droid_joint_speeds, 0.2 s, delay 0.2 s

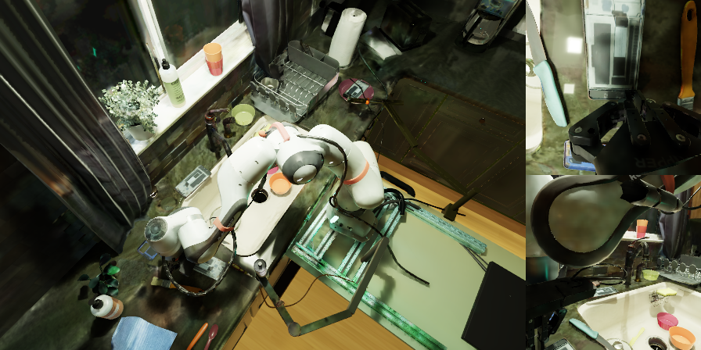R joints 40 42 22 -90 -19 128 53, 594 -374 21, 0 0 -100, 97 25 0, 13. Camera 652 64 1182, -41 -32 -85, -62 79 0

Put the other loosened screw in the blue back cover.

[0.00, 0.00, 0.00, 0.00, 0.00, 0.00, 0.00, 0.85]
